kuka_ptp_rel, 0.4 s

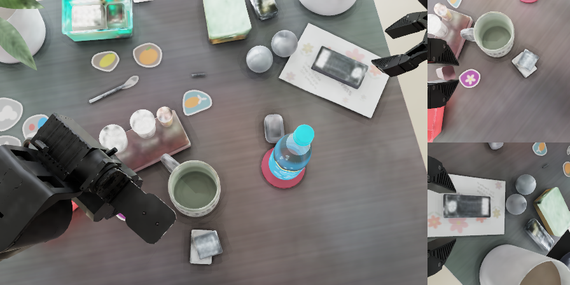R joints -38 -47 28 -80 -1 41 70, 574 -327 119, 26 43 -87, 85 -52 0, 68. L joints -49 59 -54 -138 -25 24 -104, 313 175 206, 4 -2 -100, -69 73 -4, 21. Camera 182 41 967, 27 -2 -96, -9 -100 0

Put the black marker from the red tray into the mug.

L: PTP_REL {A1 -9.58, A2 -7.88, A3 -9.27, A4 3.35, A5 2.31, A6 13.26, A7 0.04}
L: GRIP(0.0)
